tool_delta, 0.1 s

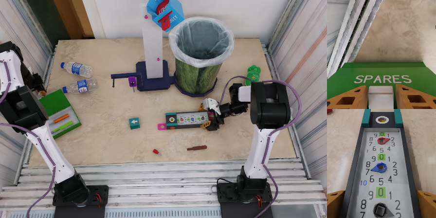R 162 944 486, -85 52 -6, -7 1 100, 68. L -524 840 538, 0 100 -7, 84 3 54, 24. Camera 967, 0 87 49, 100 1 0

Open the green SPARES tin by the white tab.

R497504501498499497459 L508503502496503502497
